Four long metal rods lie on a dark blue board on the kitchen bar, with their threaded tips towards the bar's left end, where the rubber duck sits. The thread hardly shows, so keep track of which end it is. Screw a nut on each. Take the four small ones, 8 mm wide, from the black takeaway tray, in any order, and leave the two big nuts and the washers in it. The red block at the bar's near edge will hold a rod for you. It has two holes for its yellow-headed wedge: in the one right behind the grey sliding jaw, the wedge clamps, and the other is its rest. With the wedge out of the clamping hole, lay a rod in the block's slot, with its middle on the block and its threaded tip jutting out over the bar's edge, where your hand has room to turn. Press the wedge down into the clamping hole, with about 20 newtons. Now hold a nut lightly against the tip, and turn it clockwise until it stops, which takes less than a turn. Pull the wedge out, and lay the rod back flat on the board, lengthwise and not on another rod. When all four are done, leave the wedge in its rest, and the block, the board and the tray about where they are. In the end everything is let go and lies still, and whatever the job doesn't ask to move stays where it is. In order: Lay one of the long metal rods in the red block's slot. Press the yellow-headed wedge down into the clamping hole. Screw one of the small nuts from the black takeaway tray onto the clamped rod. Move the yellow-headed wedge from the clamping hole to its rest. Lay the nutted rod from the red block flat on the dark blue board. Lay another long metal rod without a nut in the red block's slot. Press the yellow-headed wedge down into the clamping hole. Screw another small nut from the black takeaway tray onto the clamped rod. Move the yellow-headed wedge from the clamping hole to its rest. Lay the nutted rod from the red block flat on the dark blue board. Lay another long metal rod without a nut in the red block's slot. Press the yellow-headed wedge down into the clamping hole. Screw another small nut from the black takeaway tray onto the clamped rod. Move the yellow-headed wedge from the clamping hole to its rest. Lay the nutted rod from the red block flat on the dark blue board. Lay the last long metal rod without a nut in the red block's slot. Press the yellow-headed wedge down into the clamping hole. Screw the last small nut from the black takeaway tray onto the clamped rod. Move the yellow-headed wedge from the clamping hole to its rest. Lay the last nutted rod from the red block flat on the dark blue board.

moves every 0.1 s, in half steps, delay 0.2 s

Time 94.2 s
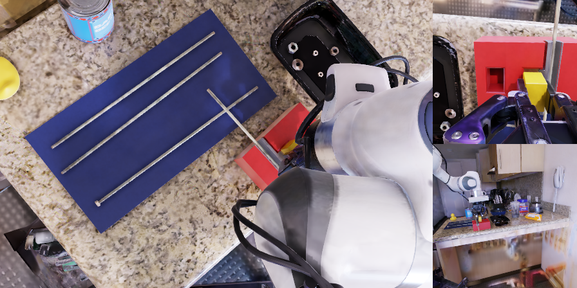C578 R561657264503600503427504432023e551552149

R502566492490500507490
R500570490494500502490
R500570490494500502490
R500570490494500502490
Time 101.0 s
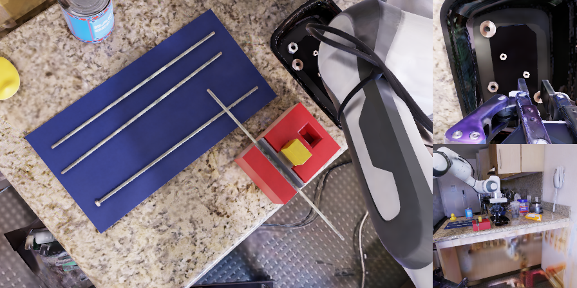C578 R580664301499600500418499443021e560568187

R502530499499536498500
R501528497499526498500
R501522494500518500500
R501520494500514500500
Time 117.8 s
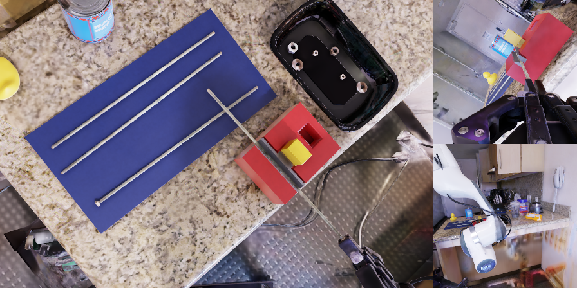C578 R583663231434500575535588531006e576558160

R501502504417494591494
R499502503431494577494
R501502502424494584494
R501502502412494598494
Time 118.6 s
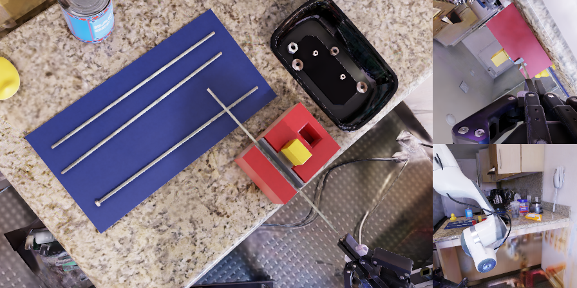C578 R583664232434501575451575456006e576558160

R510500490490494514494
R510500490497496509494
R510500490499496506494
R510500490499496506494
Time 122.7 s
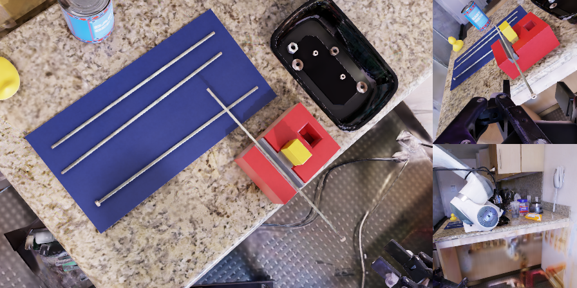C578 R591649228437539568575552540055e556552124

R468462500569422382500
R458476517560414383500
R451488534553408383500
R444500546544400384500
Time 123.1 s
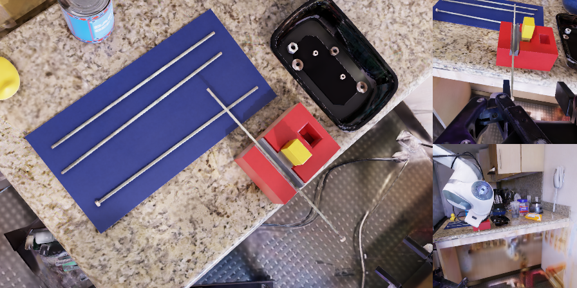C578 R590642229443554562564482574055e549555113

R442504553539396388500
R447506556531388394500
R452506557527382399500
R457506557520374406500
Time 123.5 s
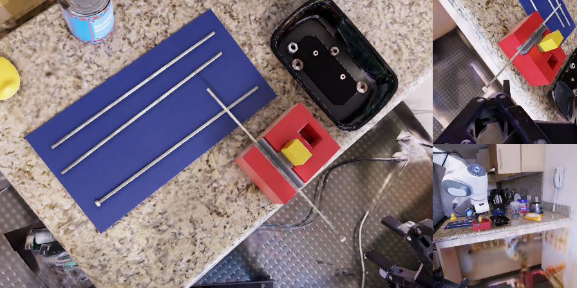C578 R582641236454573551498442582055e547556109

R462510561513370410500
R464512564506366418500
R466514567498362423500
R466514570491356431500
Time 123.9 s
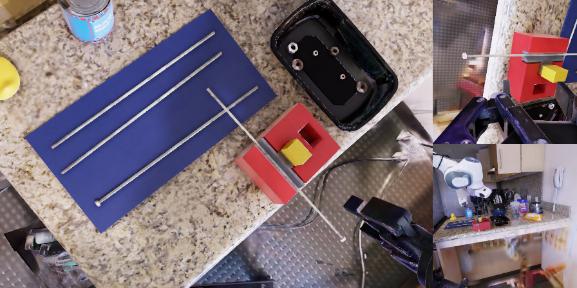C578 R575640243469588535425455549055e549555113

R466514567483354436500
R467514569475352447500
R467512569467352452500
R466522567471394469500
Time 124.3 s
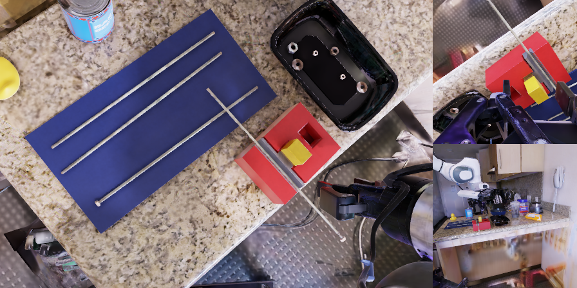C578 R569640252487598518402490482055e551552126

R465530566479436483500
R477544548486468490500
R491550528489484495500
R499552513493492497500
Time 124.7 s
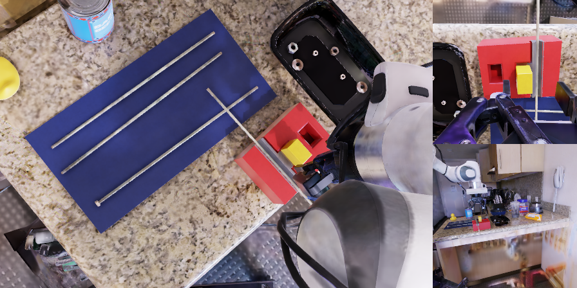C578 R562643262498600504423501436055e552551142

R502552506496494498500
R502554503
R502560499
R501546494
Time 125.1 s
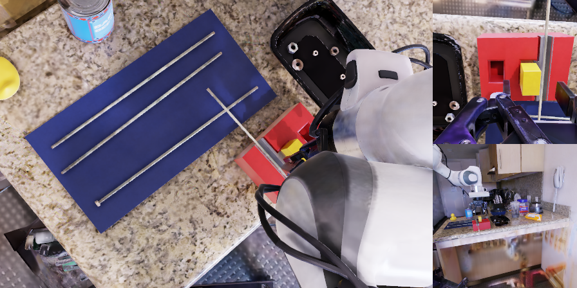C578 R561649265499600500426499433055e552552149

R501532494
R500518493
R501510494
R500510493
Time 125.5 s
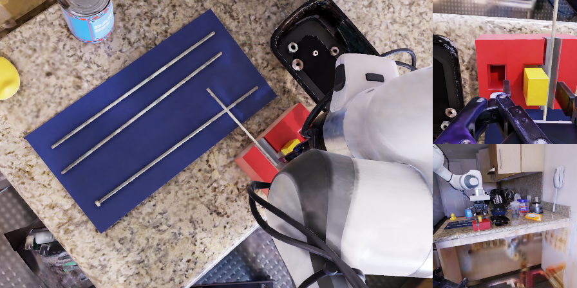C578 R561655265499600500426499433055e552552151

R500510493
R500510493
R501506494
R502502496
R503500498
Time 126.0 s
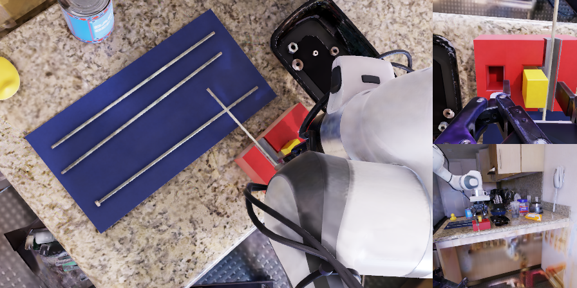C578 R561656265499600500427499432055e552552151

R503498498
hold
hold
hold
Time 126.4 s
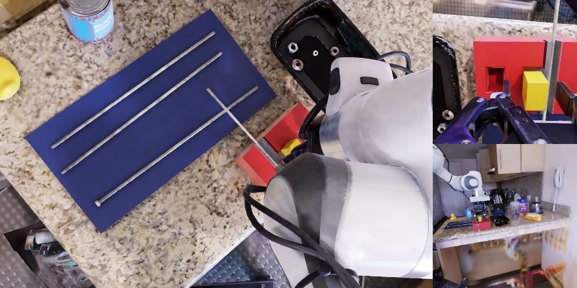C578 R561656265500600500427499432055e552552151

hold
R499498498500500500460
R499498498500500500460
R499498498500500500460
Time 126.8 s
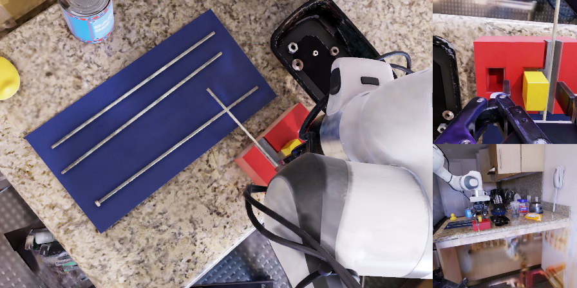C578 R561656265500600500427500432054e552552151

R500498500500500500460
R502500499500500500465
R502500499500500500474
R503500501500502500477
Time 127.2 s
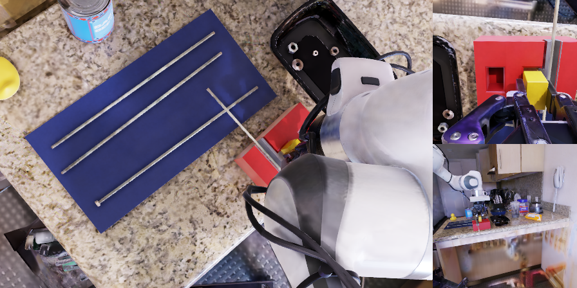C578 R561656265500600500427500432024e552552151

R503500501500502500477
R503500501500502500477
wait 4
R503482501
R503464501
R503446501
R503426501
R503416501
R503404501
R502402503
R499416503
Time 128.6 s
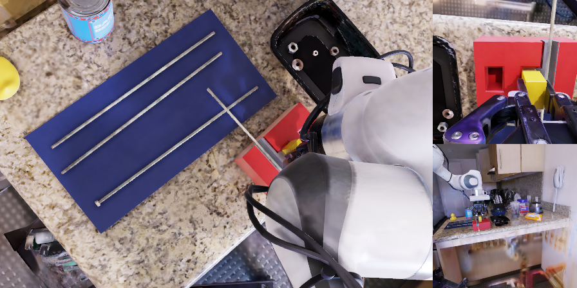C578 R561653264500600499427499432023e552552150

R514450517
R526478531
R541498545
R548510555494498499490
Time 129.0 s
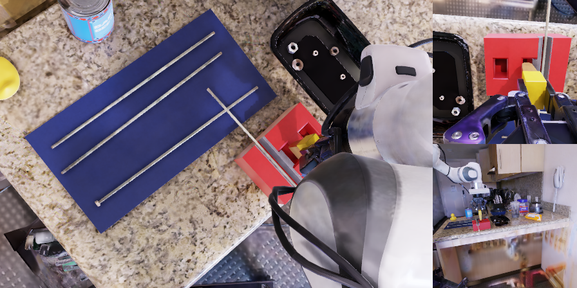C578 R563643265500600502426501433023e552551147

R533510548494496499490
R516506537496494501490
R502500528496494501490
R495494521496494501490
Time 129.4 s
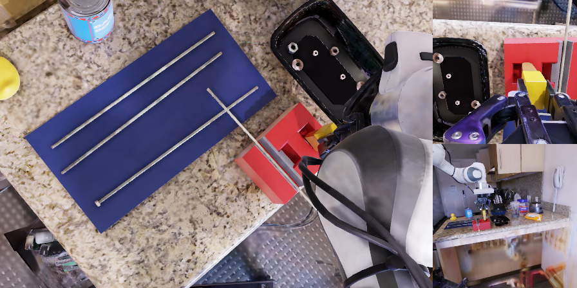C578 R570644269500600501425501434023e553552152

R491492516497494502490
R492492513497494502490
R491494511
R491498508
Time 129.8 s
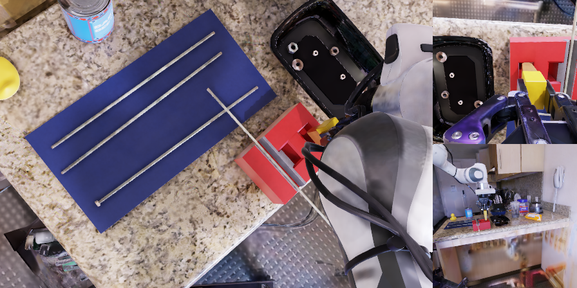C578 R571644271500600501426501433023e553553154

R491500504
R491502501
R493500500
R494500499
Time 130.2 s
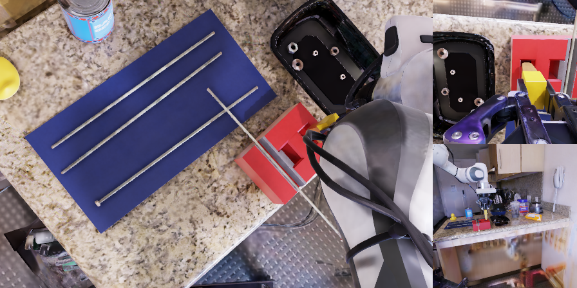C578 R570644272500600499427500432023e553553156

R496498498
hold
hold
hold
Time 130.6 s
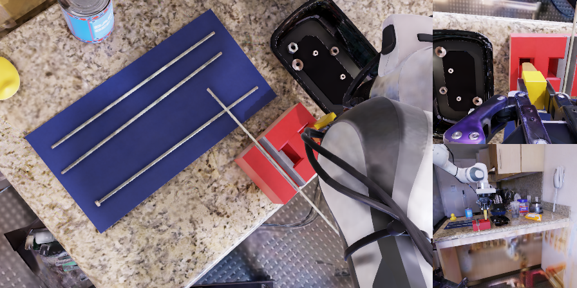C578 R570644273499600499427499432023e553553156

R499506496
R498514494502502499490
R497526492
R498536494
R499546498
R499552503
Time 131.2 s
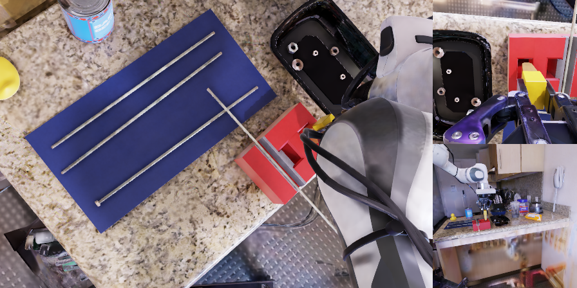C578 R569645272499600499427498432023e553553156

R499548503
R499544503
R499530503
R499518503
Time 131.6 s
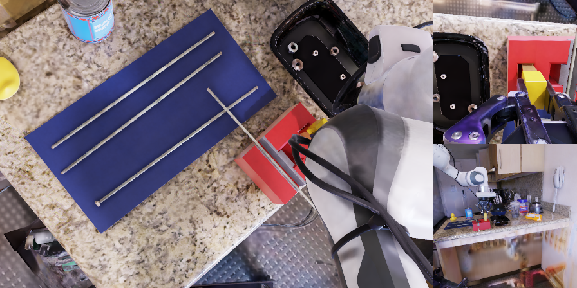C578 R569650272499600498427498432023e553553157

R498512504
R498508504
R498508504
R499508503
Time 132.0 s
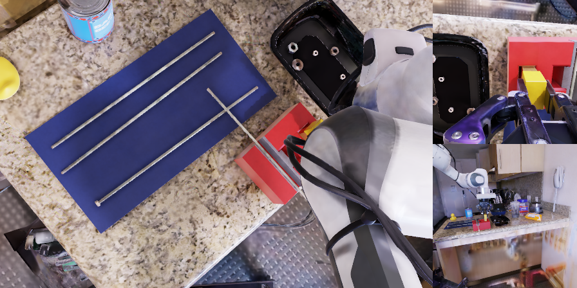C578 R569652272499600498427498432023e553554158

R498508501
R499508498
R499508496
R498508494
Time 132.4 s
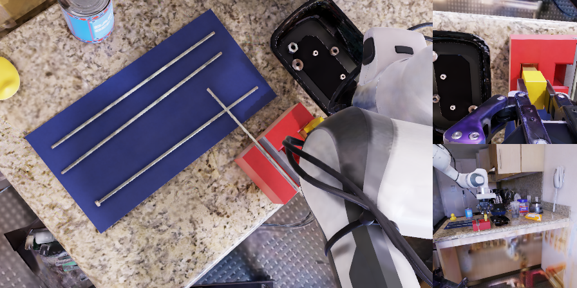C578 R569653273499600500427499432023e553554158

R499508496
R499508496
R499508496
R499508496
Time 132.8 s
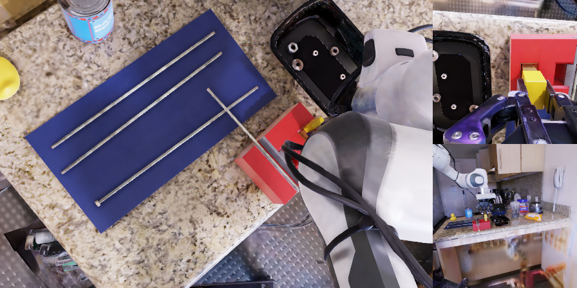C578 R569653273500600501426500432023e553553157

R499508496497500499525
R499508496497498499525
R499508496497498499525
R501500502499500498518
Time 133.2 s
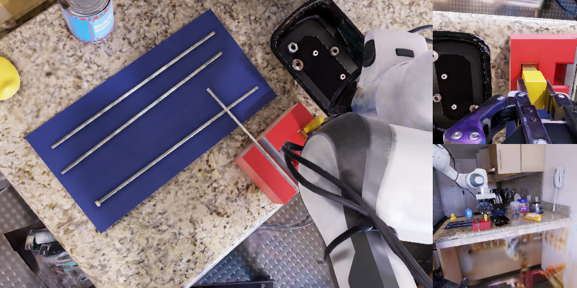C578 R569653272500600501426500433026e553553157

R503490508502500499509
R504488509
R506488508
R505488507
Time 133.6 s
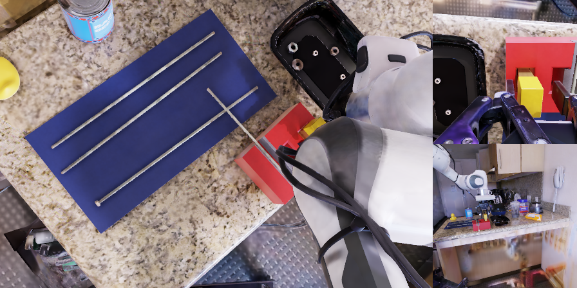C578 R569655271499600500426499433048e553553157

R503492505
R503496501
R503498498
R502500496
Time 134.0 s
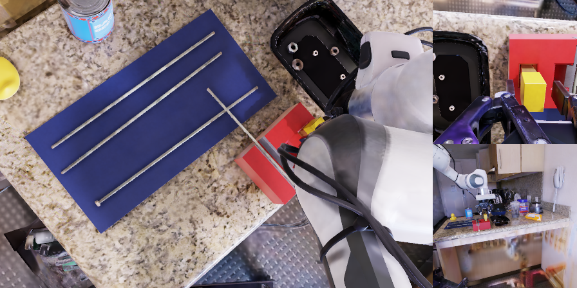C578 R569654272500600501426500432047e553553157

R502472496
R502446496
R477434499
R454434500
R413464502
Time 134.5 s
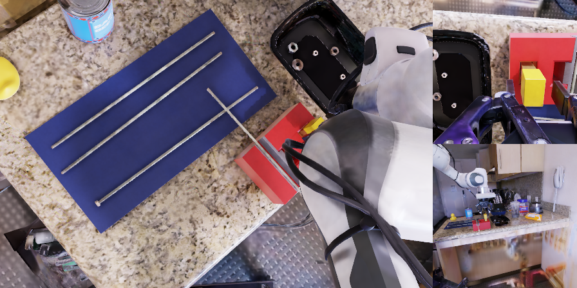C578 R569650273499600501426500433047e553553157

R384492505
R370520505497498499482
R371534507497498499482
R412562503497500499484
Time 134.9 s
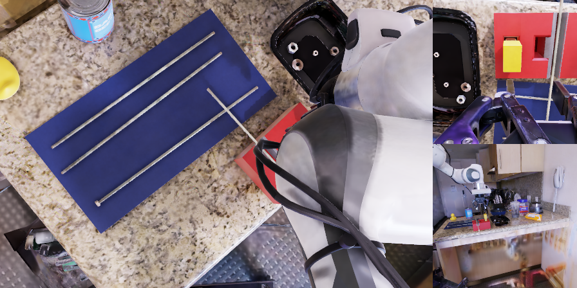C578 R557644274499600501426500433046e552553156

R452584501499500498493
R486590500
R499586498
R502576499
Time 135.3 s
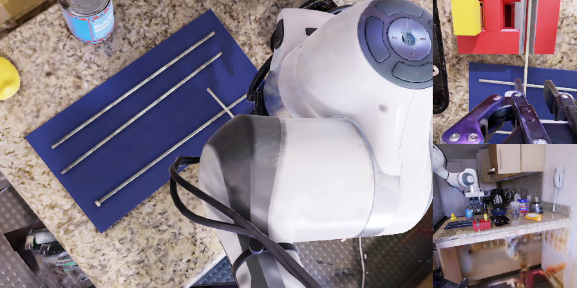C578 R543651274499600499427499432029e549554159

R502568499
R499546498
R499528498
R499514498
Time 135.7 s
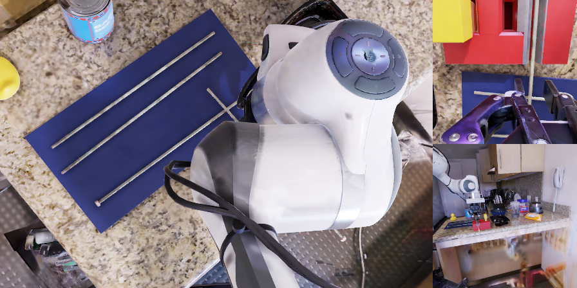C578 R543662274499600499427499432029e549555162

R499506498
R499506498
R498506497
R499504496
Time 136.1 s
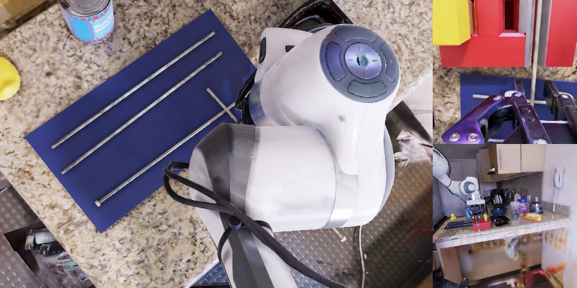C578 R543664275500600499427499432029e549555163

hold
hold
R502496499
R502496499
